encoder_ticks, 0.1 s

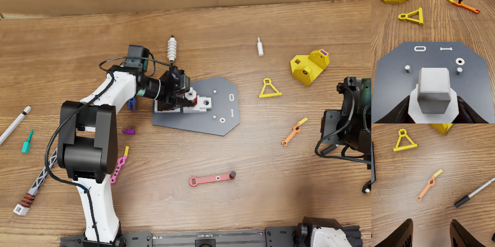R joints -8 63 69 -71 -1 1, 248 -282 239, 45 -5 -89, -13 -99 -1, 34. L joints -10 126 83 -35 59 74, 400 33 72, -4 -87 -49, -100 4 1, 38. Camera 34 27 900, 33 2 -94, -4 -100 -4
1961,2765,2836,1242,2032,2057,34,1939,3478,2992,1655,2718,2886,38

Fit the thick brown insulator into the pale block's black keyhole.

1978,2765,2854,1221,2043,2083,40,1939,3476,2995,1658,2721,2885,51
